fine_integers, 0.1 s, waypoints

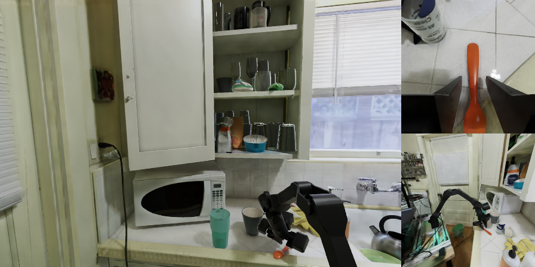R 387 -278 24, 5 -50 -87, -99 -16 3, 36. Camera -79 395 569, 86 -51 -11, -51 -86 -2
38700,-27810,2363,20897,-17564,5283,3642

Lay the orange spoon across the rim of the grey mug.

38731,-28109,1513,20866,-17614,5283,3655
